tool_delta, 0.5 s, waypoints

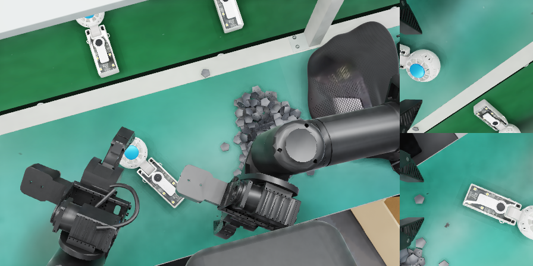R 51 990 27, -18 98 -4, 34 10 94, 57. L -153 964 123, 9 89 44, 38 -44 82, 97. Camera 1043, 0 98 18, 100 0 0

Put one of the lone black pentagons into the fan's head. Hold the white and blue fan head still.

R500499501500500500499 L498500500500500501501
